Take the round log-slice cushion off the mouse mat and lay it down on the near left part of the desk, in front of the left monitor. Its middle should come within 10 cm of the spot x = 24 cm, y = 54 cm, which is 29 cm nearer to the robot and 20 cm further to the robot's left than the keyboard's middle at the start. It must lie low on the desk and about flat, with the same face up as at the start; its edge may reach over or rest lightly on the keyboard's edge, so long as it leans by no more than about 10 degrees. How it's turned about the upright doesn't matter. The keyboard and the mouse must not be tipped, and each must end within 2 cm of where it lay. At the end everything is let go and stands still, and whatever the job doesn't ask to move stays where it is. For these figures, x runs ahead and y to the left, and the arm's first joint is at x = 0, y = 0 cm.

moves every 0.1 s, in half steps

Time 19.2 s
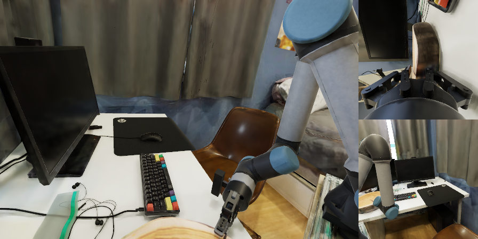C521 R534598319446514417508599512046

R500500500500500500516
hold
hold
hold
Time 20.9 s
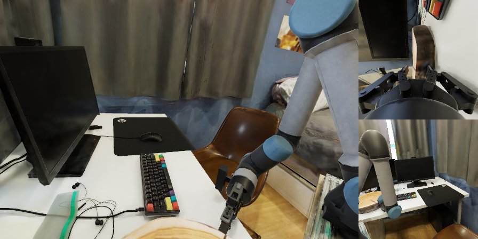C521 R539598326446514417508599511056

R510490520
R510482520
R513478525
R510474518
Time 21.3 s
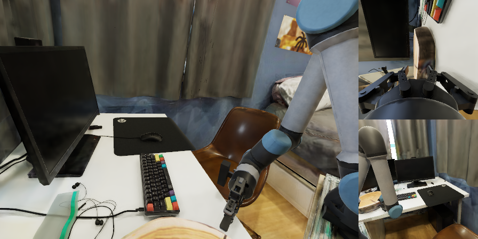C521 R540595329446514417508599511056

R505470511
R503466507
R500476506
R502476506
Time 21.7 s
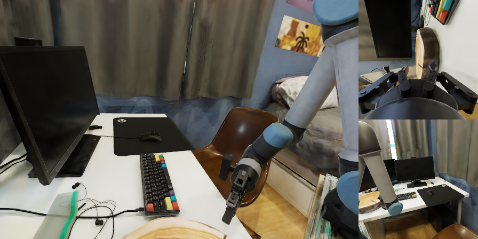C521 R541590330446514417508599511056

R502474504
R502466504
R500476504
R500488504
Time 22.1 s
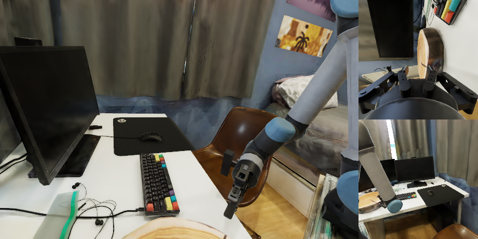C521 R541586330446514417508599511056

R499498503
hold
hold
hold
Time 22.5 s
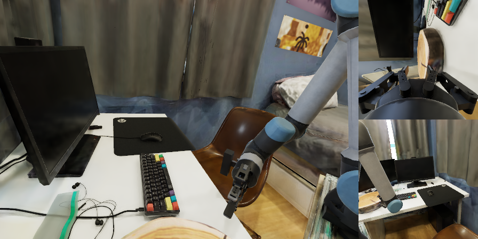C521 R541586331446514417508599512056

hold
hold
hold
hold
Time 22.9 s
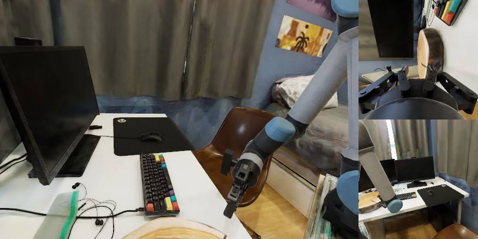C521 R541586331446514417508599512056

hold
hold
hold
hold
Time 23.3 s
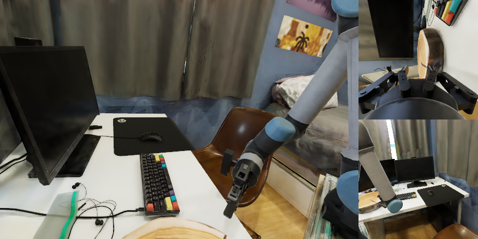C521 R541586331446514417508599512056

hold
hold
hold
hold
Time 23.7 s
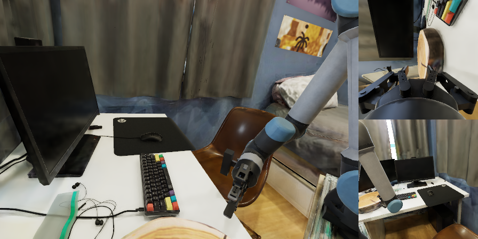C521 R541586331446514417508599512056

done
